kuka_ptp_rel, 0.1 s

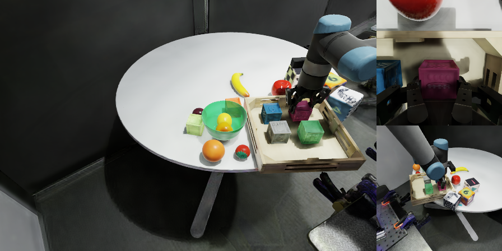R joints -198 -60 124 -154 -90 9, 505 -19 49, 0 0 -100, -45 -89 0, 45. Camera 142 553 587, 65 -26 -71, -44 -89 -8

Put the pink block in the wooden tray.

PTP_REL {A1 0.00, A2 0.12, A3 0.06, A4 -0.10, A5 -0.01, A6 0.00}
GRIP(11.7)
